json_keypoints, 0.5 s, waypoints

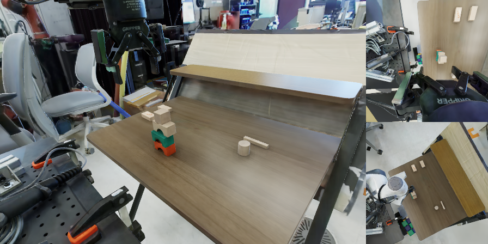R 494 4 213, 0 0 -100, 100 3 0, 89. Camera 282 -396 323, 56 69 -45, 75 -66 -8
{"arm": {"points": [494.0, 4.5, 332.9, 439.6, 3.0, 213.0, 548.1, 5.7, 212.8]}}

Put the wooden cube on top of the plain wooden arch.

{"done": true}
